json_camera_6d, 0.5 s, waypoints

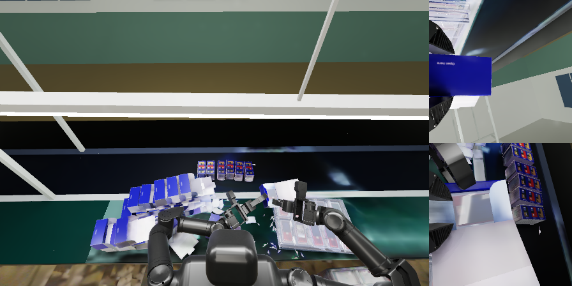R 335 315 1026, -29 9 95, 94 19 27, 29. L 280 304 1078, 83 -36 43, 20 -52 -83, 55. Camera 1177, 0 -70 -72
{"right": {"position": [0.335, 0.315, 1.026], "rotation": [0.157, -0.978, 0.139, 0.943, 0.190, 0.273], "gripper": 0.029}, "left": {"position": [0.280, 0.304, 1.078], "rotation": [-0.521, -0.777, 0.354, 0.204, -0.516, -0.832], "gripper": 0.055}}

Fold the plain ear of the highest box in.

{"right": {"position": [0.342, 0.324, 1.014], "rotation": [0.181, -0.973, 0.144, 0.924, 0.219, 0.315], "gripper": 0.028}, "left": {"position": [0.280, 0.304, 1.077], "rotation": [-0.519, -0.778, 0.354, 0.203, -0.515, -0.833], "gripper": 0.049}}
